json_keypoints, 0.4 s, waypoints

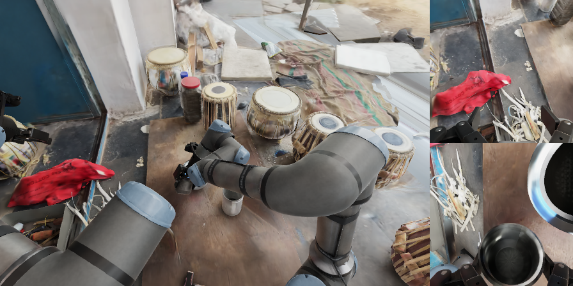R 399 80 137, -35 48 -80, 23 -78 -58, 78. L 381 528 420, 49 -2 -87, -2 -100 2, 87. Camera -106 -54 938, 69 1 -72, 2 -100 1
{"right": {"points": [441.6, 22.1, 233.1, 388.0, 118.5, 165.1, 410.7, 41.8, 108.8]}, "left": {"points": [323.0, 531.4, 524.9, 380.5, 475.0, 421.0, 382.1, 582.0, 419.0]}}

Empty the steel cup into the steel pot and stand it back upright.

{"right": {"points": [386.4, 26.6, 212.0, 365.6, 106.5, 120.2, 397.7, 64.9, 95.1]}}
